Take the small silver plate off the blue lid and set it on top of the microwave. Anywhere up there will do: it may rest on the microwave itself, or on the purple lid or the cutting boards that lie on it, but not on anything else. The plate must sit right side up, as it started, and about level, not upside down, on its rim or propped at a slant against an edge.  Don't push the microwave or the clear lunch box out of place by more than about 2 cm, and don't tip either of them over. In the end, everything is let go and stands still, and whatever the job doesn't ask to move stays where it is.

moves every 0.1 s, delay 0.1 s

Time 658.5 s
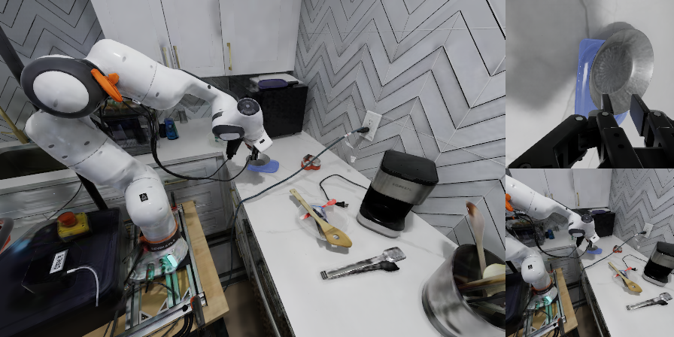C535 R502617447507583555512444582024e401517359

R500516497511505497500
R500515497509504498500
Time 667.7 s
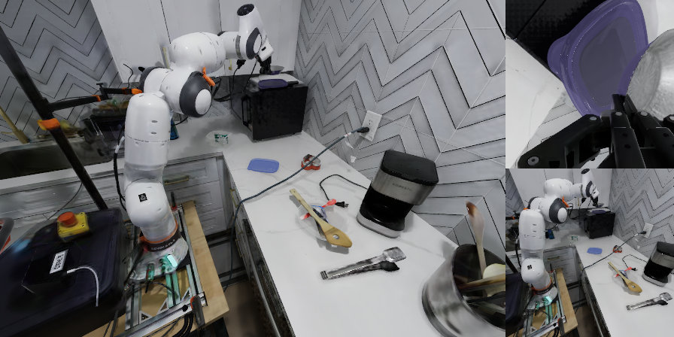C535 R522539538532570563529429564005e443531398

R508503511498503501495
R507504509497503501495
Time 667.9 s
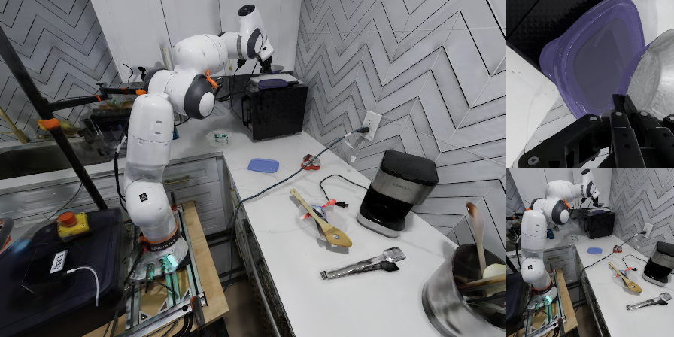C535 R523539539532570564529429564005e444532399

R507504509497503501495
R507505509497503500495
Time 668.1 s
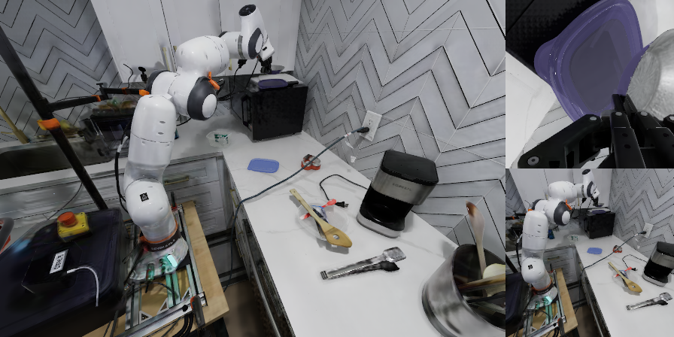C535 R523539540531570564529429564005e445533401

R506505507497503500495
R506505504497504500495
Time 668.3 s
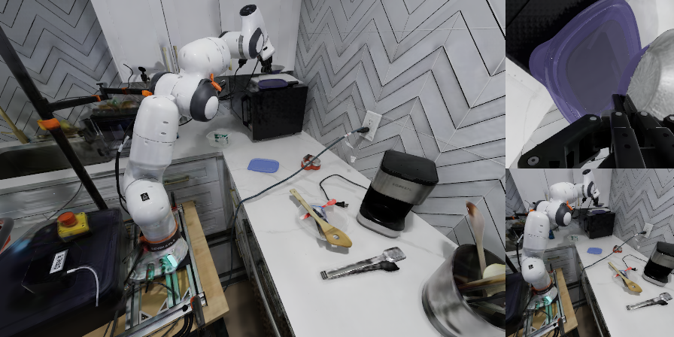C535 R524539542531570564528429564005e446535403

R505505502497504500495
R504504500497504500495
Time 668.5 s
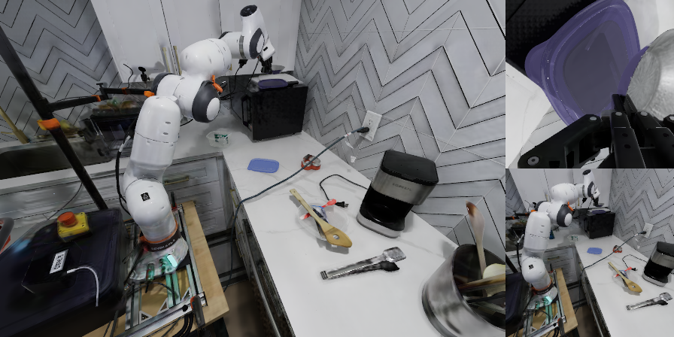C535 R524539543531570564529429564005e447536404

R503504498497504500495
R503505498497504500495
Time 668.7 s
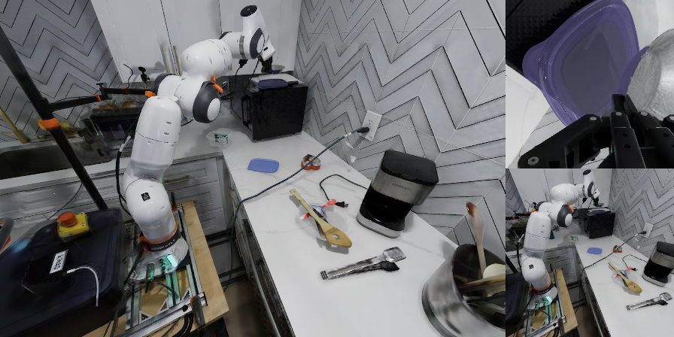C535 R524539543532570564529429564005e447536404

R502504498497503500495
R502503500
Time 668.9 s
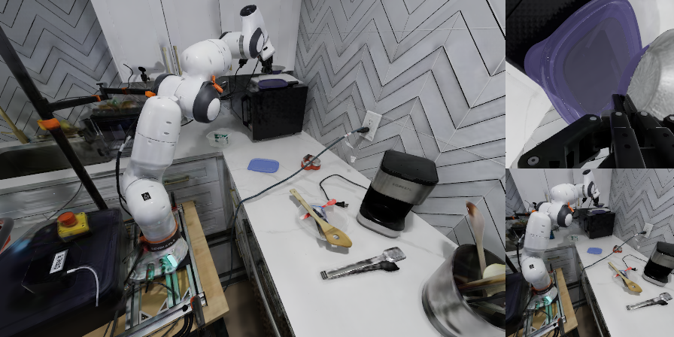C535 R524540543533571562530430565005e447536405

R501502500
hold
